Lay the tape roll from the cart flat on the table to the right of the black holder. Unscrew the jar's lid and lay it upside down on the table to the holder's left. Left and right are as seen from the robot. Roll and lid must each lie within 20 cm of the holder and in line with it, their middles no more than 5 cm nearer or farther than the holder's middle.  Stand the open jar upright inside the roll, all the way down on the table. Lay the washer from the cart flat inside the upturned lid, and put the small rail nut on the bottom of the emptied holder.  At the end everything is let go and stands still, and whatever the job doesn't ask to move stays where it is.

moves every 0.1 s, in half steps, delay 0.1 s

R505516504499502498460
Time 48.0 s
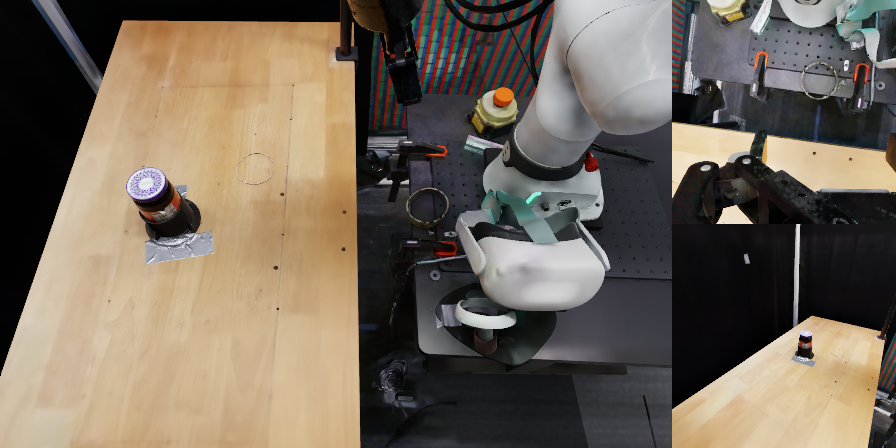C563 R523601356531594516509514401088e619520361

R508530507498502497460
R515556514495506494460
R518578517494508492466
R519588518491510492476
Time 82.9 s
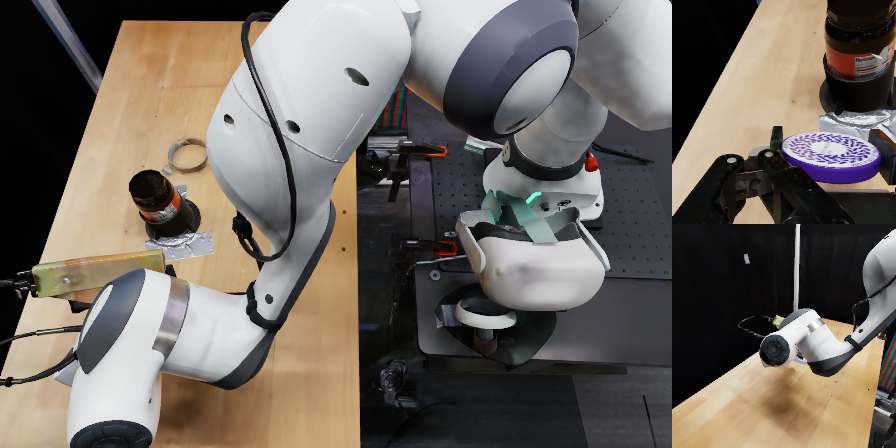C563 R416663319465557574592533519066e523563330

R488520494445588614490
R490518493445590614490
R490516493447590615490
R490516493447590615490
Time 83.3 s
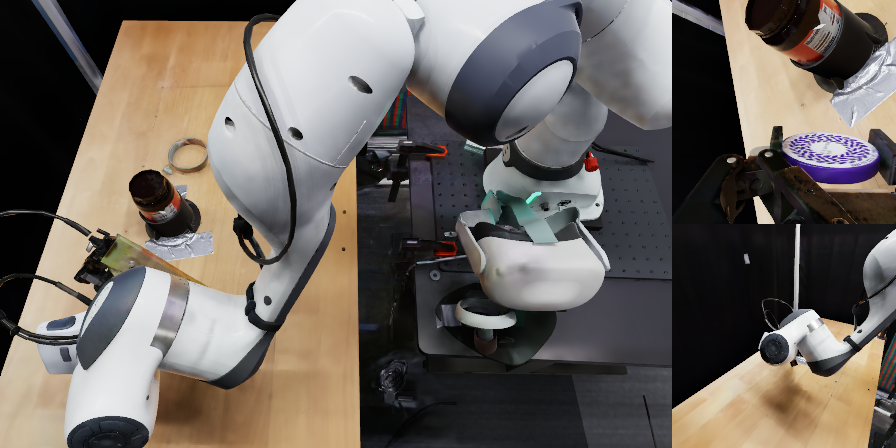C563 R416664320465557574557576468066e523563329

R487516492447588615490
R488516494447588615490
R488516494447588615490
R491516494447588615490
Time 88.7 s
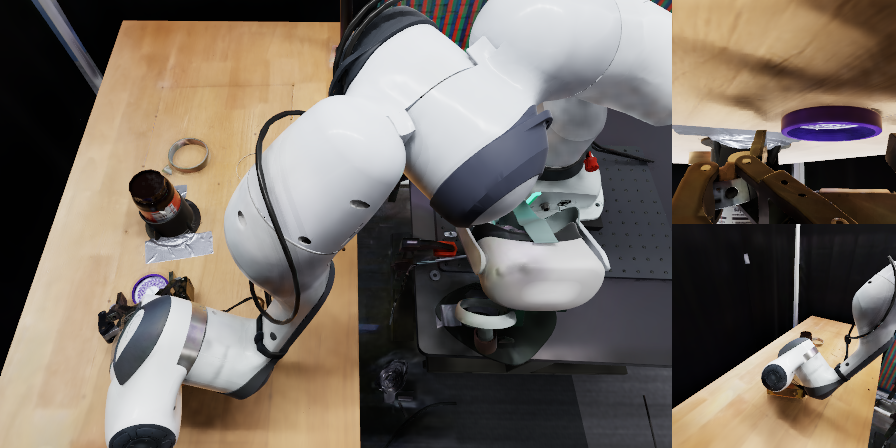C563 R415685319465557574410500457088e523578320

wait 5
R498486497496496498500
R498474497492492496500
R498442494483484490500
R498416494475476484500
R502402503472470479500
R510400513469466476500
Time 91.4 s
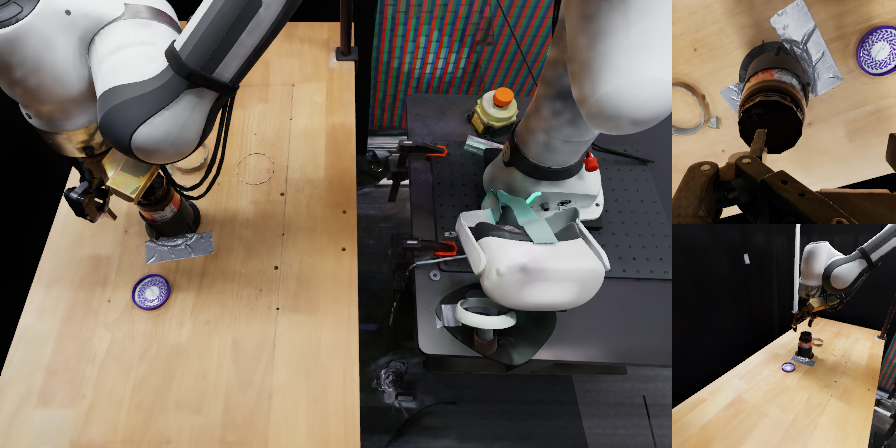C563 R420646340488599506463501407088e534535365

R497506540494486485500
R492508536494490485500
R489510526494494489500
R487510520496494491500
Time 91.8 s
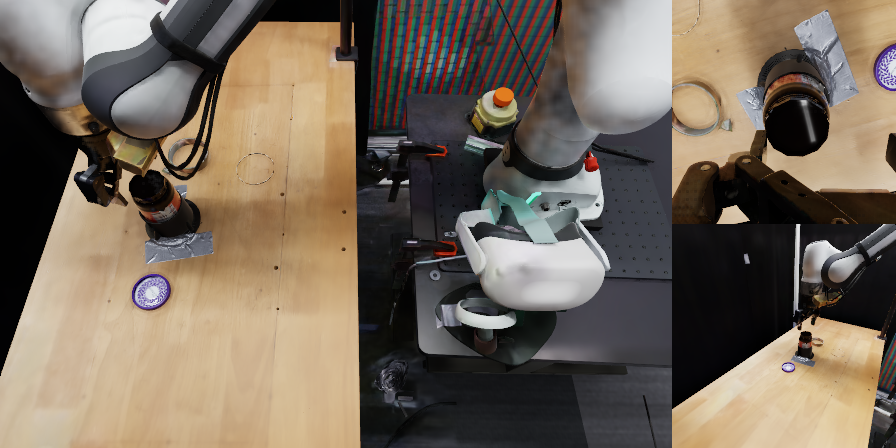C563 R422646346494600503470501405088e534535368

R488512517494496492500
R488512517496496491500
R487510520496496491500
R487510522496496491500
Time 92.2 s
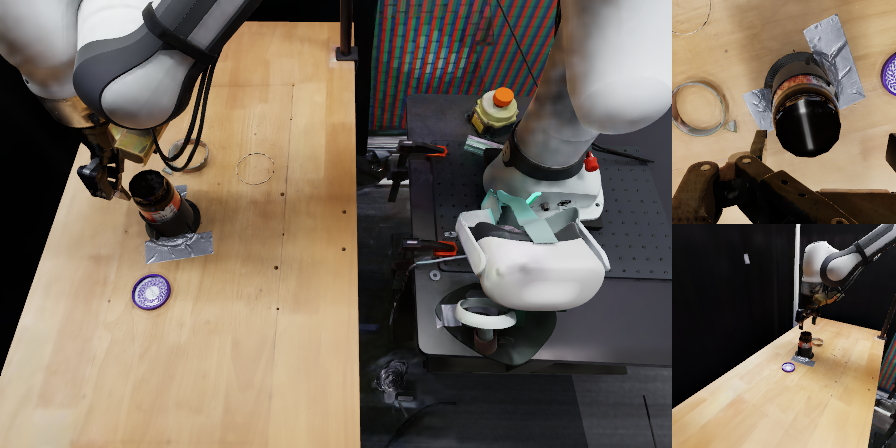C563 R422646349497600502473501404088e534536369

R485510516494498492500
R486510511495498494500
R485510506496500495500
R487510502
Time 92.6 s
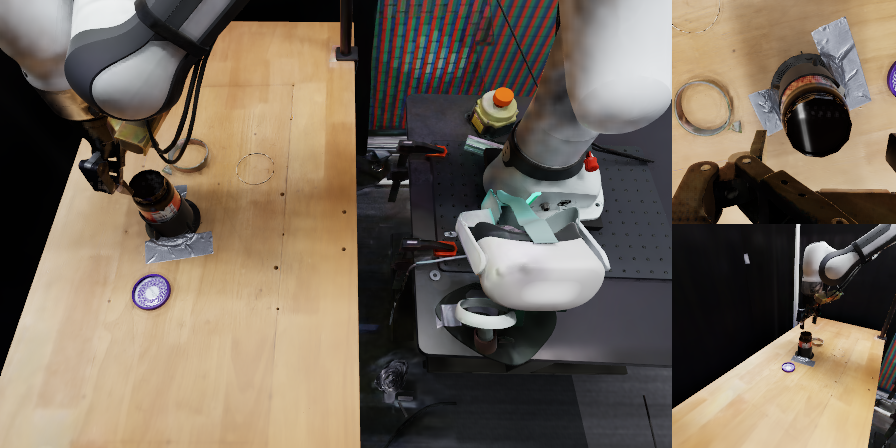C563 R422646351499600502475501403088e533537370

R487508502
R487508502
R487508502
R490506503
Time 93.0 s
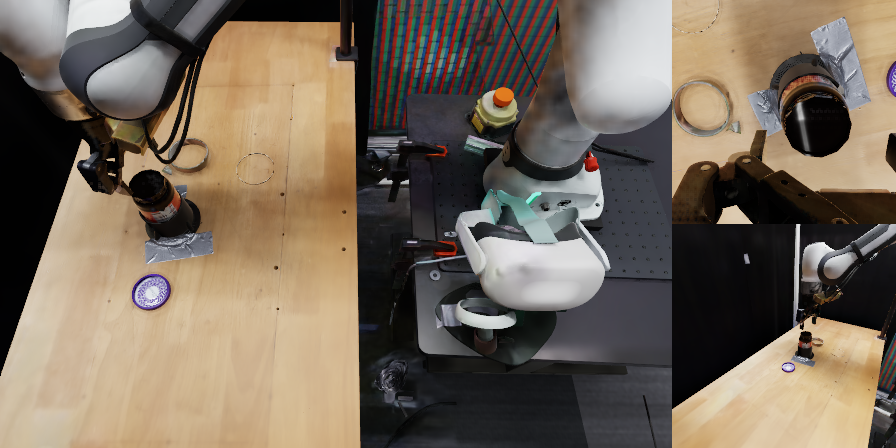C563 R421647351500600501475501403088e532537370

R494504502
hold
hold
R502498503
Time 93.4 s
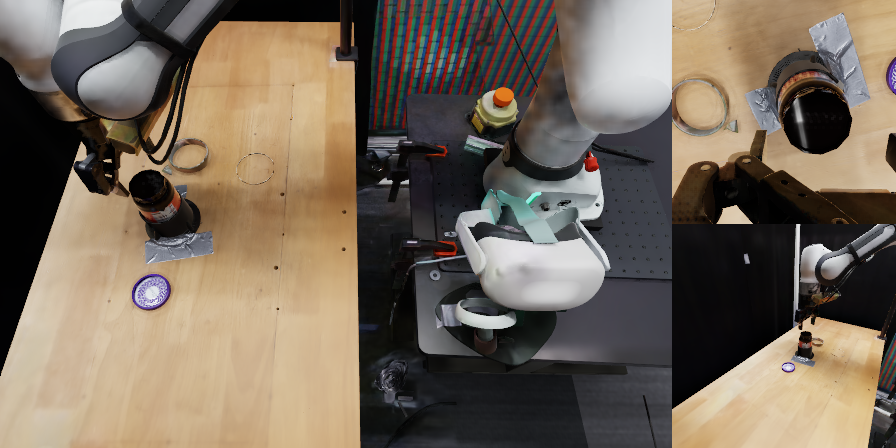C563 R420648351501600500475500403088e530539370

R504498502
R504498502
R504498502
R504498502
R504498502
R503498500
R503498500
R504498499
R504498499
R504498499
R504498499
R504500499
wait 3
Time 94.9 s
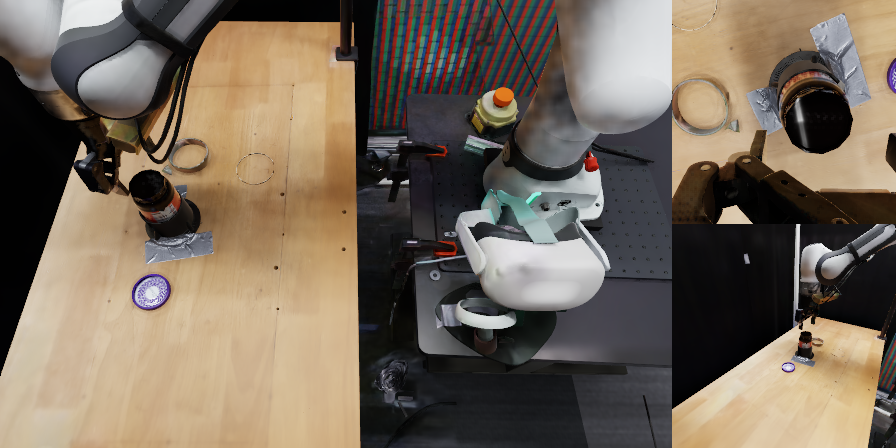C563 R420647351501600500475501403088e531539370

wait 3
R499516498
R500530500
R500552500
R494566499
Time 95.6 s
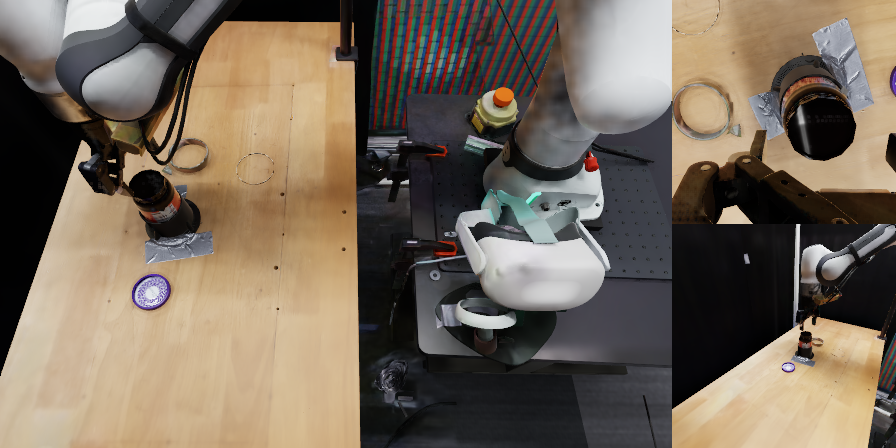C563 R422649351502600501475501403088e531539370

R489562498
R485560496
R482552496
R482546496
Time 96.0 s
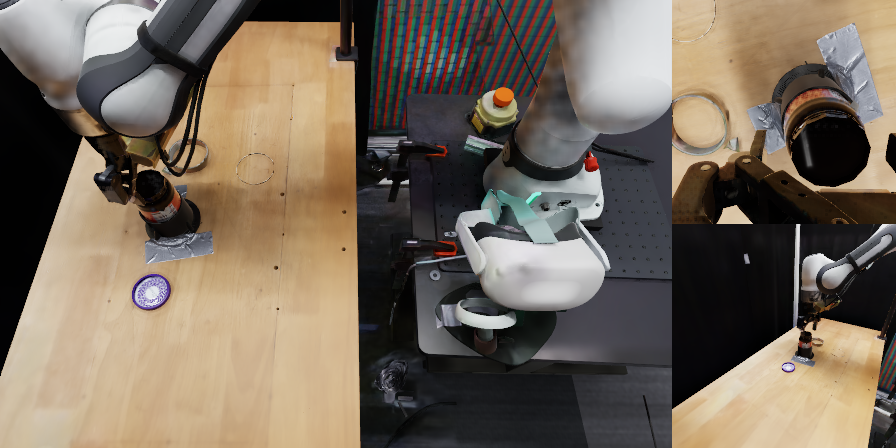C563 R423656351503600500475501403088e529540370

R480542497
R480532497
R482530499
R482528499
